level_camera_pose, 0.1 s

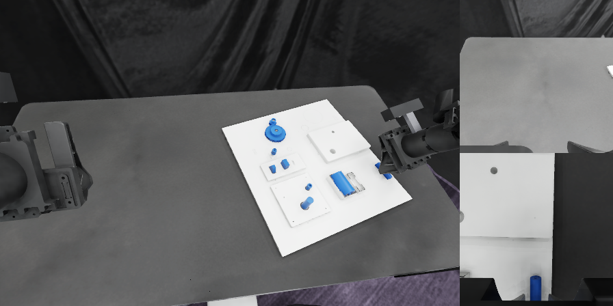R 444 510 289, -14 93 33, 92 0 39, 29. L -233 304 135, -11 68 72, 99 1 15, 74. Camera 536, 3 84 54, 100 -4 0
R611627322486593533592500539029 L442576284489568572599501515074

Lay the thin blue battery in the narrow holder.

R611628322486594533592500539029
